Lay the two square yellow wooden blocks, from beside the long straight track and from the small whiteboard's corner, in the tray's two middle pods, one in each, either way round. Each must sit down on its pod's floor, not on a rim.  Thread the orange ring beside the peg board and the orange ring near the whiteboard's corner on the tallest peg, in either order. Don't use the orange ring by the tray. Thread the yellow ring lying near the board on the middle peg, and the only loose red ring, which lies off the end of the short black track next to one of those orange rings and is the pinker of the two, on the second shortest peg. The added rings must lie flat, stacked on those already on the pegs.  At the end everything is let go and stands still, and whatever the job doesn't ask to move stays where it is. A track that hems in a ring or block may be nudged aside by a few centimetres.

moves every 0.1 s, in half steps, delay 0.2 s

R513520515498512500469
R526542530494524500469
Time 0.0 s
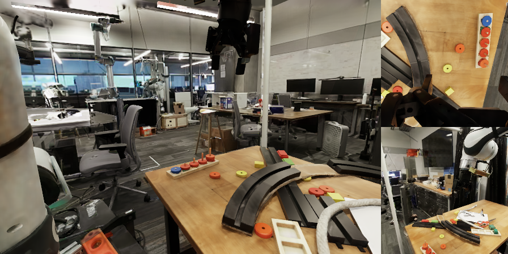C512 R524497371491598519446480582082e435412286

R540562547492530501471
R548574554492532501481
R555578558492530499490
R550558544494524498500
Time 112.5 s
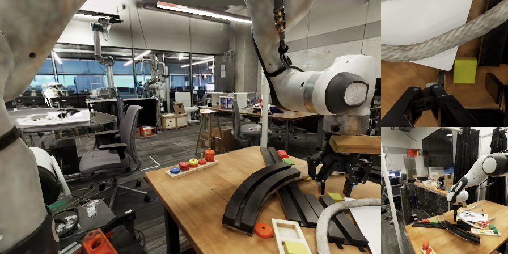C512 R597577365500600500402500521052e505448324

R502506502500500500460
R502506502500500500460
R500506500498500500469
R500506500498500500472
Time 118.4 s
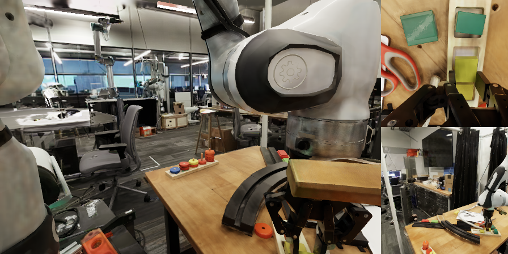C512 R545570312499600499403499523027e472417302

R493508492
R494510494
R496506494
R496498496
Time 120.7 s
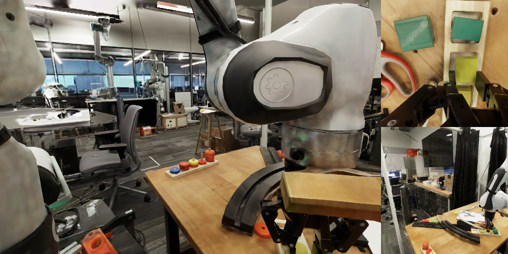C512 R544572311500600500403500522027e473417302

R502518500
R502522500
R502520500
R504518500
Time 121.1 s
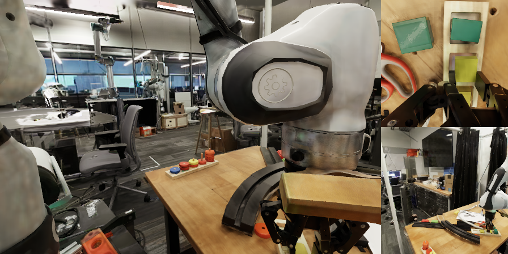C512 R544572311500600501403500524027e473417302

R504514500
R506512502
R506510502
R506510502
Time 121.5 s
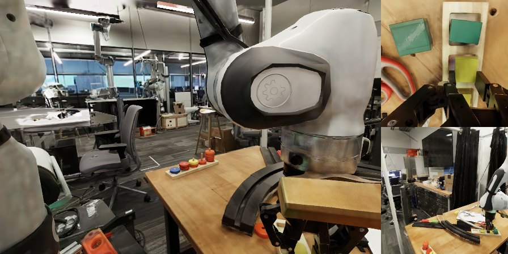C512 R544573311500600500403500524027e474418302

R504510502
R504508500
R504504500
R506502502
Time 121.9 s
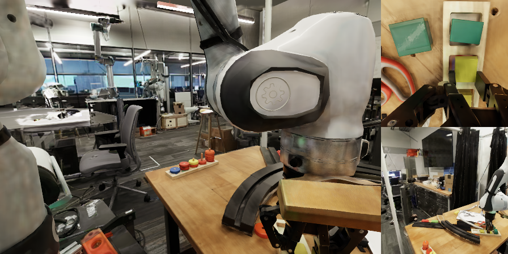C512 R544574311500600500403500524027e475418302

R506498502
R504498502
hold
hold
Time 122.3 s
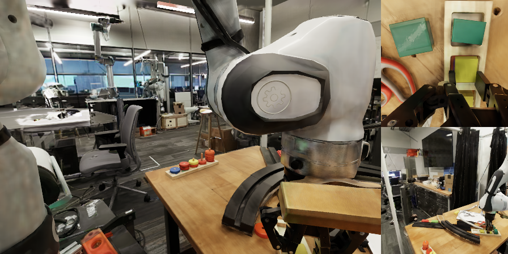C512 R544575311501600500403501524027e476418303

hold
hold
R498500500500500502514
R498498500500500502510
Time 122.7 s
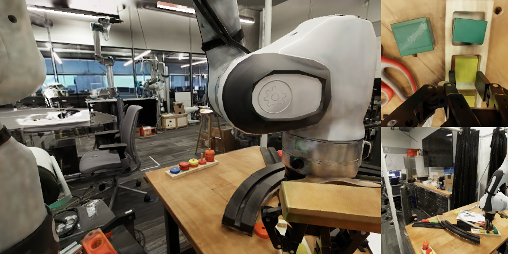C512 R544575311501600500403501525027e476418303

R498498500500500502510
hold
hold
hold
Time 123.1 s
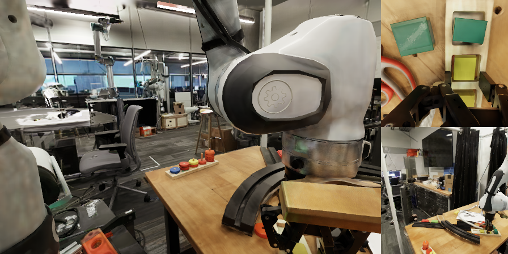C512 R545575311501600500403501525037e476418303

R498474500
R498448500
R498408500500500500540
R498372496498498498540
R494352494498498496540
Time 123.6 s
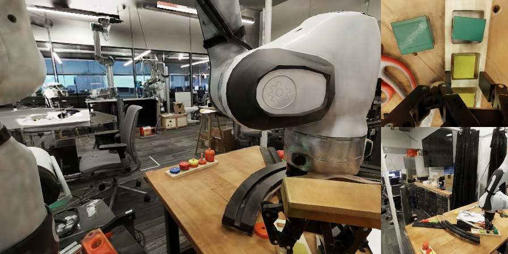C512 R545573311499600500403499525038e473418302

R489346493498498496533
R485366493500500496524
R485388491500500498515
R485430489498498498507
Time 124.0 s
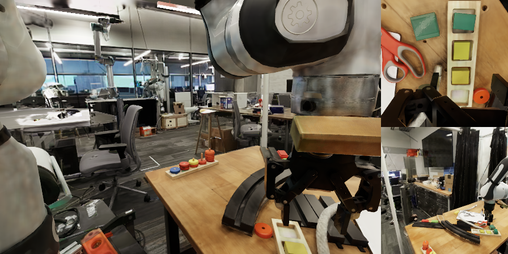C512 R546555312499600500403499525070e459413298

R487462489
R489486489
R491496491
R491498491
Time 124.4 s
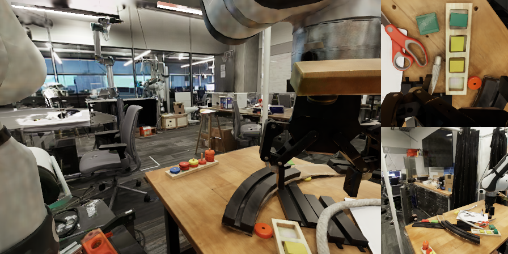C512 R545544312500600501403500525081e449411295

R491498491
R493498492
R494498496
R494498500
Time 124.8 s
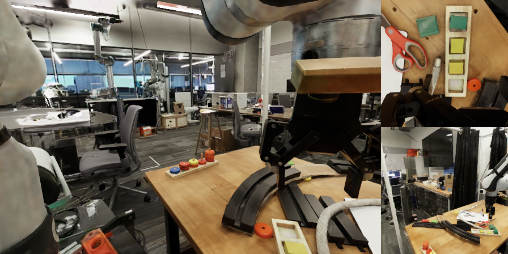C512 R545544311500600500403500525081e448411295

R494496504
R496498506
R498498506
hold
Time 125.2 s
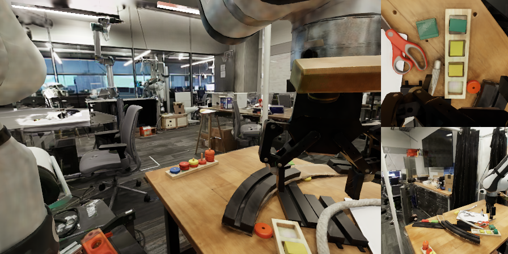C512 R544543310500600499403500525081e448411294

hold
hold
hold
hold
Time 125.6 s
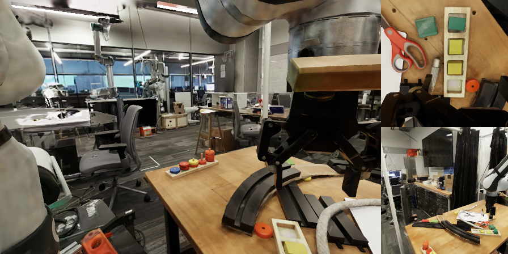C512 R544543311500600500403500524081e447411294

hold
hold
hold
hold
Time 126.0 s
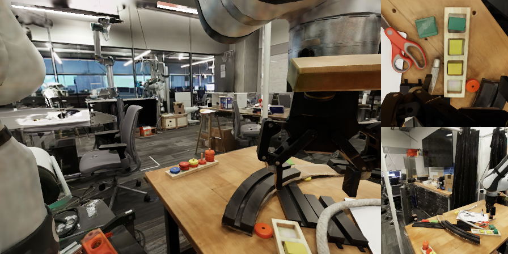C512 R544543311500600500403500524081e447411294

hold
hold
hold
hold
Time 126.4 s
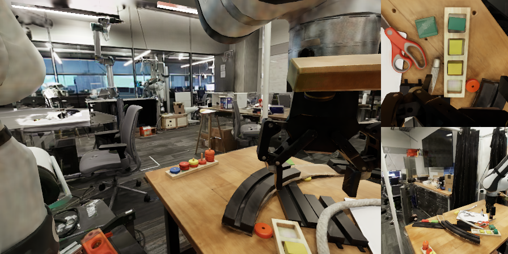C512 R544543311500600500403500524081e447411294

hold
hold
hold
hold
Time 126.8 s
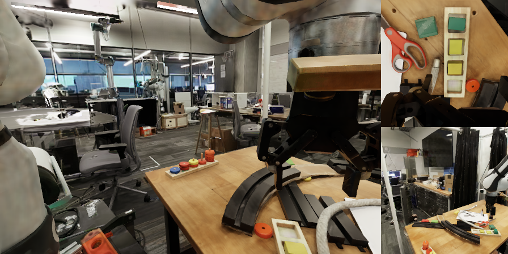C512 R544543311500600500403500524081e447411294

done
